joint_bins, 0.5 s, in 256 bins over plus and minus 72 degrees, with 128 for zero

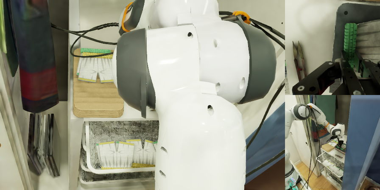R joints 13 36 -22 -105 18 139 68, 641 -78 62, 0 0 -100, 100 9 0, 17. Camera -10 184 885, 55 -22 -81, -9 -98 20

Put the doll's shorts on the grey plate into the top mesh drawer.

128 128 128 128 128 128 128 0
